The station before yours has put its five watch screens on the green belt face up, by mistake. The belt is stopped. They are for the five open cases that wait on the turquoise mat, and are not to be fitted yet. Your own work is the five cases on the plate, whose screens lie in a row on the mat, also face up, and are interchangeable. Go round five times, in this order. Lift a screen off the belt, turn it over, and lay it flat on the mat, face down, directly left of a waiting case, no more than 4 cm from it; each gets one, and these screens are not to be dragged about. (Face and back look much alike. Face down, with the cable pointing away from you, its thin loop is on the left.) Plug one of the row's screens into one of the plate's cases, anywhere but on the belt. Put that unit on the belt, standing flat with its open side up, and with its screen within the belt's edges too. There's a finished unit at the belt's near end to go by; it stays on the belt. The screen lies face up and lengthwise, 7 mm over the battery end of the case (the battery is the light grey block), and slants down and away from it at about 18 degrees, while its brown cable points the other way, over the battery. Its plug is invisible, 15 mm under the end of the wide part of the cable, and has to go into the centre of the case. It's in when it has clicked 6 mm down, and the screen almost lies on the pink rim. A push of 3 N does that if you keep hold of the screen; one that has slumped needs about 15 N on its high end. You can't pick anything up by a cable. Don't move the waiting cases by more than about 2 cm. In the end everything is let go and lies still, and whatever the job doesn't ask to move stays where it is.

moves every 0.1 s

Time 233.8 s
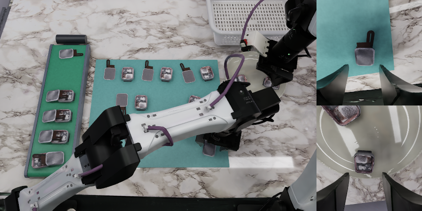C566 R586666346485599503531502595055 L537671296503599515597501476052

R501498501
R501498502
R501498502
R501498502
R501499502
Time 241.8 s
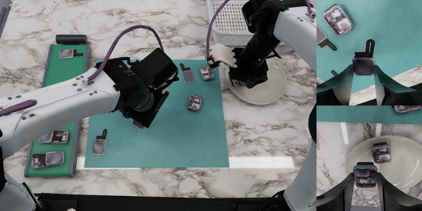C566 R560661339484599494495505600038 L488662312516595525585500447034

R466491486501484501490 L479480515507512492490
R466492484501484501490 L480479516508513492490
R465493484500483502490 L480481514508514492490
R460493481500481502490 L472483515508515492490
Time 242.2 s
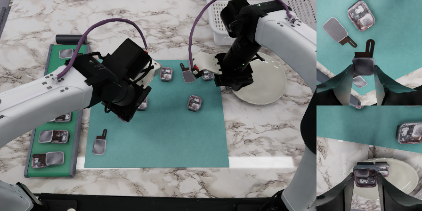C566 R550661336485599492480505598038 L478660316520594527581499441034

R466492484500484502490 L479482514507512493490
R465493483500484503490 L480481515509513493490
R465493483500484503490 L480481515509515492490
R460493482500481503490 L472483515509516492490
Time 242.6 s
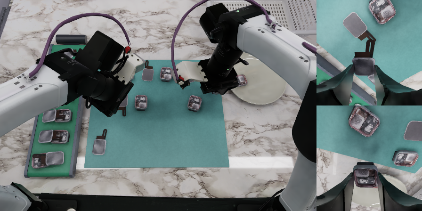C566 R539661332485598490466505594038 L467659320524593529577500437034

R465493484499484503490 L479482514508513493490
R464493484499483503490 L483482514508512494490
R464494486499483503490 L485483513506511494490
R458496485499481503490 L478484513505509494490
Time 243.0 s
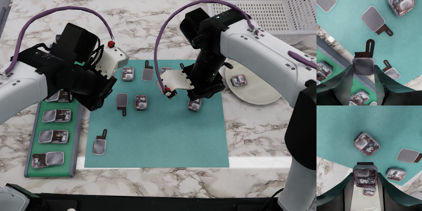C566 R528660329484598488453503588038 L458658324527591530574500433034

R464498486498484502490 L482484511505507495490
R463503485497484502490 L488484508504507495490
R464505485497483502490 L494484505504508495490
R459506484497481503490 L492483506504507495490
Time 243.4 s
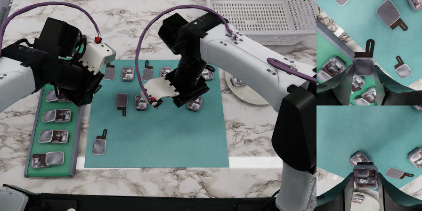C566 R517660326484598486441502581038 L451658326527591530574500433034

R466504485498484502490 L494483506504506495490
R472512486498489502490 L500483505504506495490
R481517490498494501490 L507483504504507495490
R483522493498496501490 L509482504505506495490
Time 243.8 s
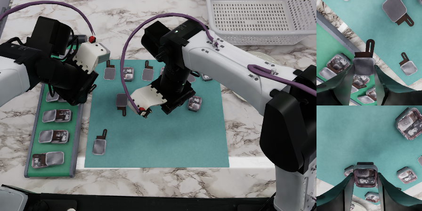C566 R509662323483597484433501574038 L448658327528592529573500432034

R484525492498497500490 L509482505505505495490
R486522491498497500490 L509482505505505495490
R490519492 L508483506505504495490
R493517494 L506485506504503496490
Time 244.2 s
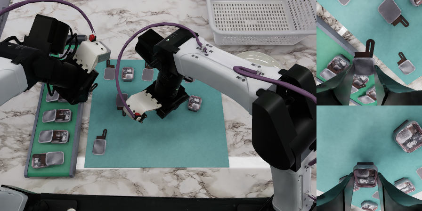C566 R506667323483597483432501573038 L450655327532590530571499429034

R496516495 L504490505503502498490
R497517494 L501497502
R497517494
R497517494 L498502499
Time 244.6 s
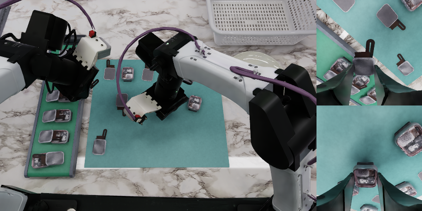C566 R506670323483597483432501573038 L451653328534589532570499428034

R497516494 L499502499
R497512494 L499502499
R497510494 L499502500
R497508494 L499502500
